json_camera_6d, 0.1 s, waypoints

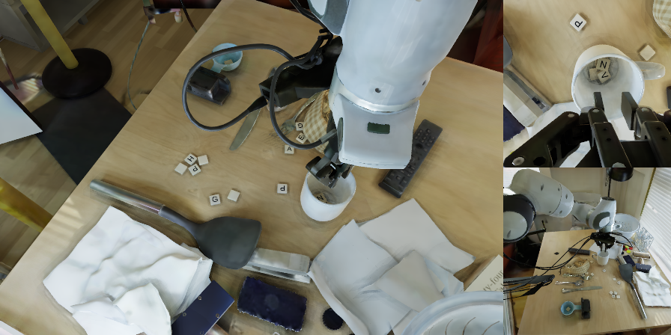R 130 11 520, 1 49 87, 79 -54 29, 25. Camera 596, 0 -47 -88
{"arm": {"position": [0.130, 0.011, 0.520], "rotation": [-0.612, -0.685, 0.395, 0.791, -0.538, 0.293], "gripper": 0.025}}

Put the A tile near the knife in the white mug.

{"arm": {"position": [0.100, -0.042, 0.548], "rotation": [-0.812, -0.517, 0.270, 0.583, -0.718, 0.379], "gripper": 0.024}}
